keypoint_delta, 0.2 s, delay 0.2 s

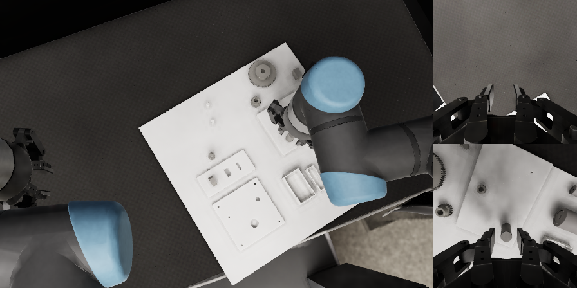R 154 771 182, 0 100 0, 82 0 -57, 32. L -273 609 69, 0 100 0, 6 0 100, 28. Camera 833, 0 98 21, 100 0 0

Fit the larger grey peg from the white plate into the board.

R501506501497500503504500498 L500500500500500496500500505
